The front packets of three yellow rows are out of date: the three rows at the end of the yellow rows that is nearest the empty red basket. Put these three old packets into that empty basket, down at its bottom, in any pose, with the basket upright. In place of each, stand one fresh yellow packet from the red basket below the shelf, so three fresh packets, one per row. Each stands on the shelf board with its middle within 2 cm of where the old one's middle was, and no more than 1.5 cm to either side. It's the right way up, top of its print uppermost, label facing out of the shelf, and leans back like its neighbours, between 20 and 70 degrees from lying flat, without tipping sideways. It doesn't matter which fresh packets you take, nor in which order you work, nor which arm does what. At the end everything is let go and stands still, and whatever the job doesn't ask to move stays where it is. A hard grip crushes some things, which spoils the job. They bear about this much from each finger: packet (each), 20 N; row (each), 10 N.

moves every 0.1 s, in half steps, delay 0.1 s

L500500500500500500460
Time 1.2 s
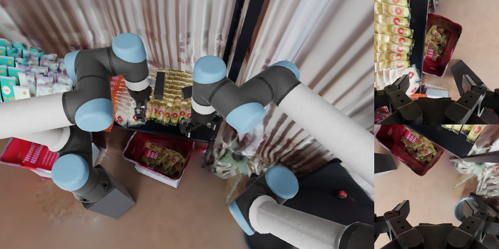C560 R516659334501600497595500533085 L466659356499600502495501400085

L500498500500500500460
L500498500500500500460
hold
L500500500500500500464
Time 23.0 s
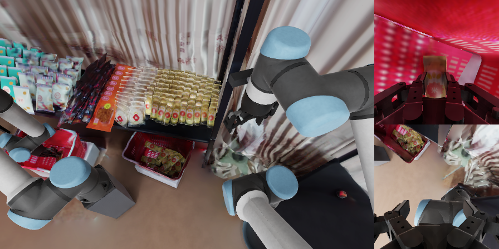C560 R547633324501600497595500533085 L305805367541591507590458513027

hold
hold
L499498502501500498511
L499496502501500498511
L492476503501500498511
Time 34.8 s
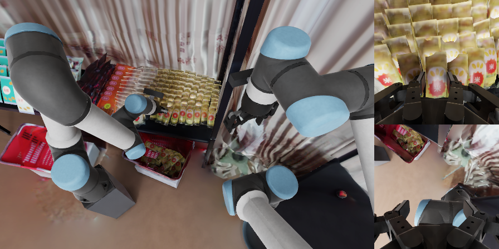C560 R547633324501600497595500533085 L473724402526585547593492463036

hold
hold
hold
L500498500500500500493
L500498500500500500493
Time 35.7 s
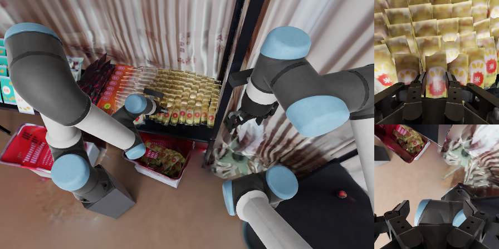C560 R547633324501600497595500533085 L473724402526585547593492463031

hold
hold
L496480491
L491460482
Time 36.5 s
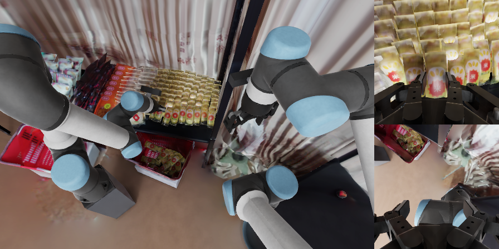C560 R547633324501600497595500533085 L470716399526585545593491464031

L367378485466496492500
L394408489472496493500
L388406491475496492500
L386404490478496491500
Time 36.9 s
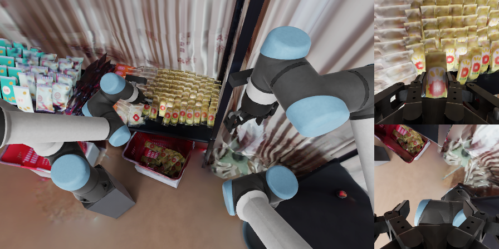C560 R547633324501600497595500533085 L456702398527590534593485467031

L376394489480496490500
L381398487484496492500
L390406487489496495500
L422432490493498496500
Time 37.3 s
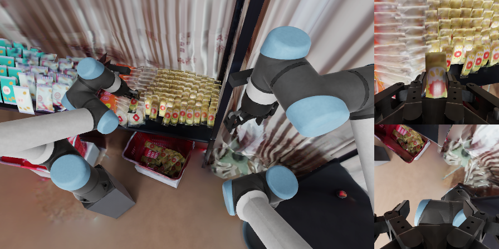C560 R547633324501600497595500533085 L442691397530591527593479470031

L450456493
L473476495
L487488498
L494494499
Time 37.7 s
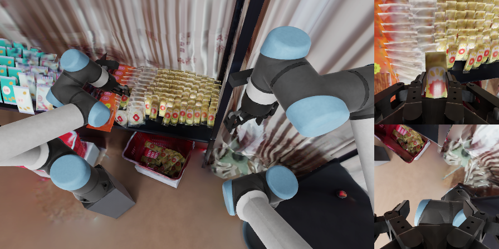C560 R547633324501600497595500533085 L434685396531592525593477471031

hold
hold
hold
hold
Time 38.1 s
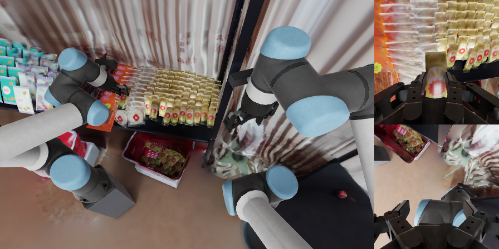C560 R547633324501600497595500533085 L433684396531592525593477471031

hold
L496500500
L476498504501498503500
L447496507500496504500
L409492508502494505500
L369488506503492508500
L335482500503490508500
L304478489502488510500
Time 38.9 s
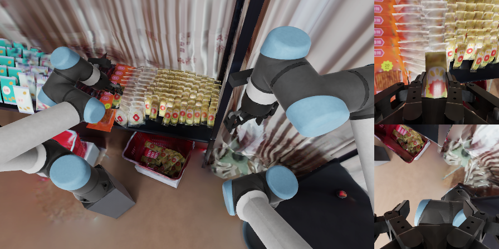C560 R547633324501600497595500533085 L424683397528592526594479473031

L282474471502486510500
L266472450501484512500
L259470424501484512500
L260468400501482512500
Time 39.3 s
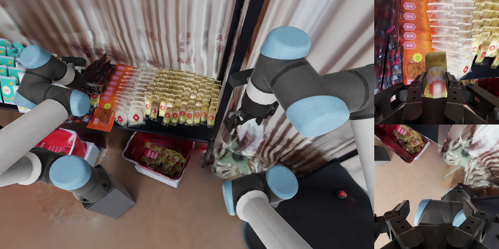C560 R547633324501600497595500533085 L399680394523593529596483478031

L319476414501486507500
L330474397501486507500
L341474380501486507500
L342472360501486507500
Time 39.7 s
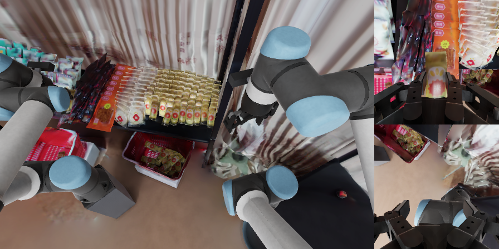C560 R547633324501600497595500533085 L374677383517594530598487485031

L350470344501484507500
L367470337502484505500
L390472340502486505500
L413474349503486504500
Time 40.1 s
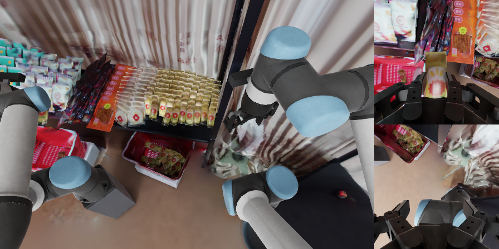C560 R547633324501600497595500533085 L355673366512594531599490491031

L435478367503488504500
L454482392503490504500
L471488420503494504500
L483492449
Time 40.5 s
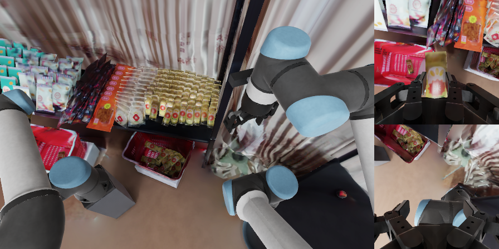C560 R547633324501600497595500533085 L346671350509594533600492496031

L490496470
L495496484
L497498492
L500498496
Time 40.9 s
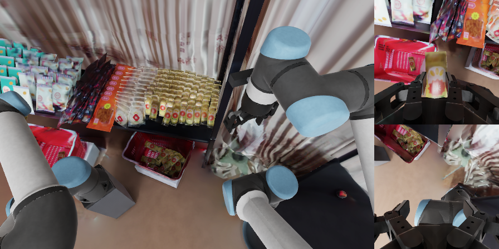C560 R547633324501600497595500533085 L345670345508594534600493497031

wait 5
L498502504
L491504509499500497500
L481510520497500496500
L470518534495500493500
L456530547493500492500
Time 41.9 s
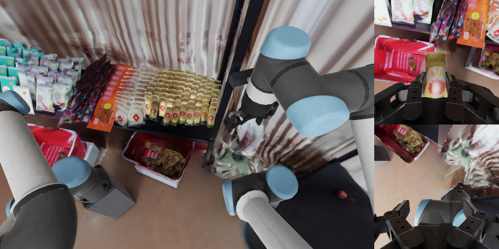C560 R547633324501600497595500533085 L344670345509594534600492497031

L444542559492500489500
L431558571491502487500
L419576580490502484500
L410596587489502481500
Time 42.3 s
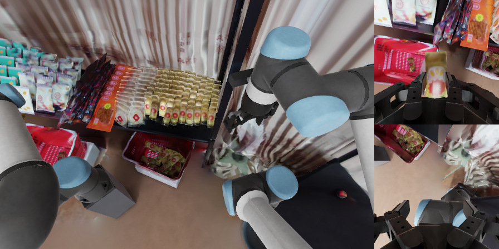C560 R547633324501600497595500533085 L338674352513594530599488497031

L402620592487502480500
L397644594488502479500
L394670590488502476500
L397696585488502476500
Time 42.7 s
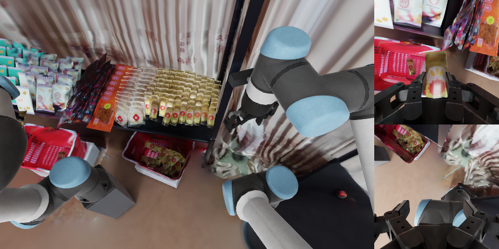C560 R547633324501600497595500533085 L326687363521594526598480497031

L402720576488502474500
L427678553490500479500
L436694544490500479500
L444712532490500479500
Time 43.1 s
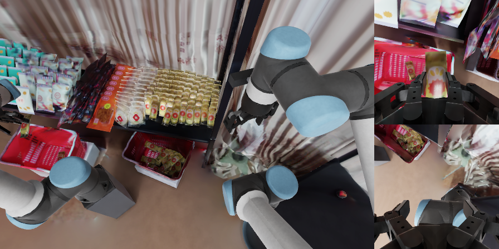C560 R547633324501600497595500533085 L315710372530593521595470497031

L450742524489500477500
L463698515492500480500
L472714506492500480500
L485728495492500480500
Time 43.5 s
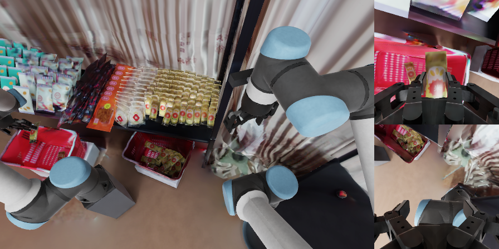C560 R547633324501600497595500533085 L308735376538591518592462499031

L496748485493500479500
L502700483495500484500
L513706475496498482500
L522704466496498482500
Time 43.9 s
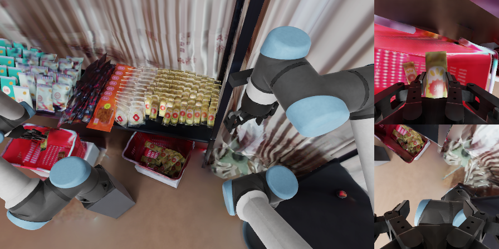C560 R547633324501600497595500533085 L307758375544588515589455500031

L532712458496498482500
L540710451496498482500
L546694449495498484500
L547670452496498485500
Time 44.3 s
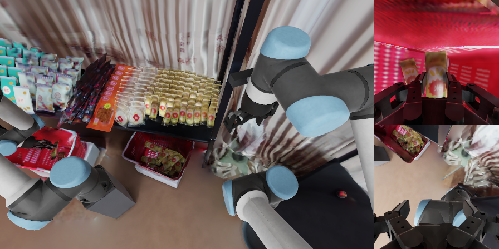C560 R547633324501600497595500533085 L310785371551585514586448501031

L544638457497498487500
L535600466498500490500
L525566477498500495500
L516540486
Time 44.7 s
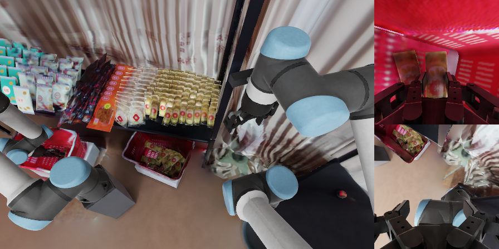C560 R547633324501600497595500533085 L314802366555582513583444503031

L511522492
L507514495
L504508496
L504506496
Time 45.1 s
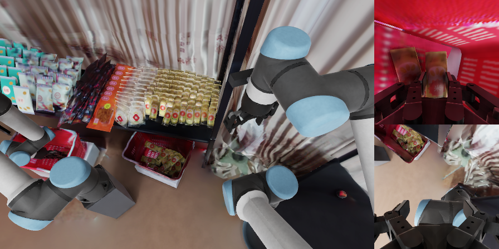C560 R547633324501600497595500533085 L315805365556582513582443503031

L504504497
hold
hold
hold
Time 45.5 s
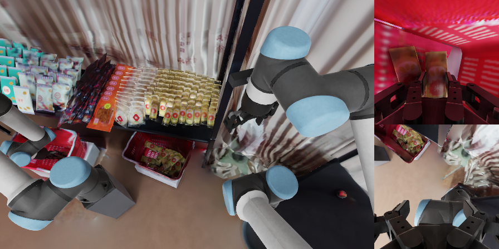C560 R547633324501600497595500533085 L316806365556582513582443503031

hold
L500498500498500499514
L500496500498500499514
L490476502500500500514
L478456504500500500514
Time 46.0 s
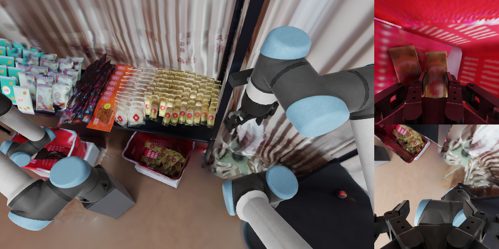C560 R547633324501600497595500533085 L316806364556582513582443503031

L488412492503498499507
L500376478505498498500
L528350467508498497500
L551336461508498497500
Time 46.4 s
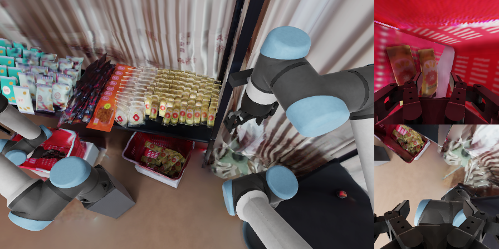C560 R547633324501600497595500533085 L315797363557581513582442503045

L547370470507498499500
L562370475
L573368479
L589358482501502503500
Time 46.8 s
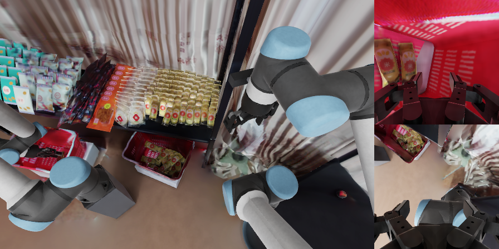C560 R547633324501600497595500533085 L320782359557580515581442502045

L603350487498504504500
L582382492498504504500
L591382497495506506500
L597382499492508507500
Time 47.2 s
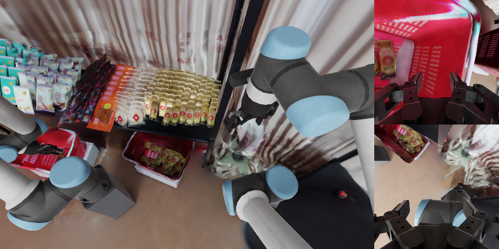C560 R547633324501600497595500533085 L332764357557581514582442502045

L613374503490512511500
L625366505486514515500
L598396505489512513500
L605398505487514516500
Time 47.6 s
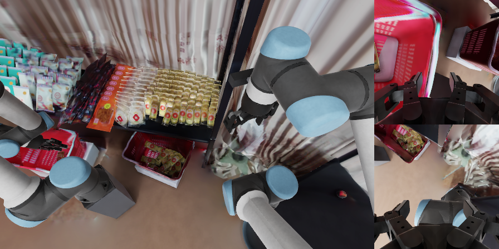C560 R547633324501600497595500533085 L345750357554584508584446501045

L610398508487516521500
L624390511486518529500
L636382514487520536500
L606410511489516530500
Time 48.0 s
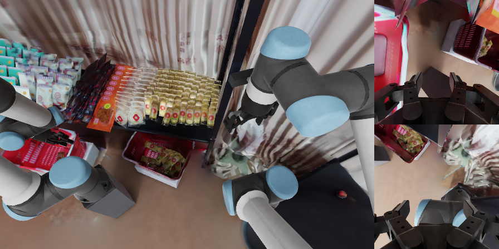C560 R547633324501600497595500533085 L358737358547588499588453499045

L609408514494516535500
L614406519498516539500
L623396528505518543500
L633388533514518547500
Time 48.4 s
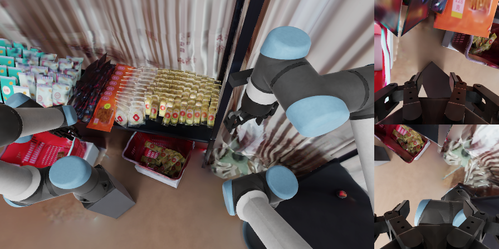C560 R547633324501600497595500533085 L372725360533594493594467494045

L605412528513514536500
L607408527521510533500
L611402529529510528500
L623390528536508522500
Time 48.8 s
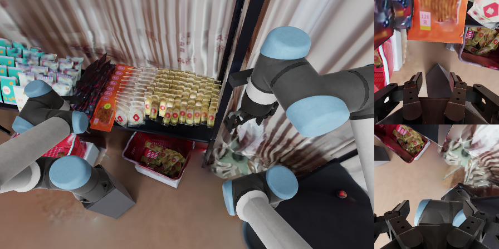C560 R547633324501600497595500533085 L386713364516599496598484486045

L634378527543508517500
L605402519536506509500
L607396514540504500500
L610388508541502494500
